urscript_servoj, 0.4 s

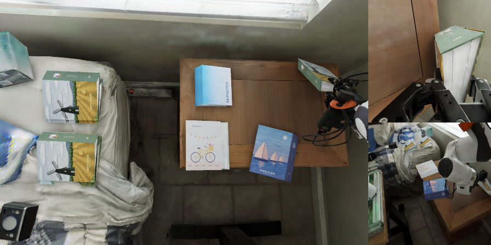R joints -25 47 2 -101 126 159 -45, 664 -267 84, 74 2 -67, 67 -15 73, 33. Camera 427 323 876, 15 -9 -98, -5 -100 8
servoj([-0.4388, 0.8168, 0.0395, -1.7658, 2.1988, 2.7731, -0.7887])
rq_move(158)

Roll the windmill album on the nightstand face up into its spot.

servoj([-0.4337, 0.8374, 0.0245, -1.7342, 2.2099, 2.7743, -0.8006])
rq_move(255)
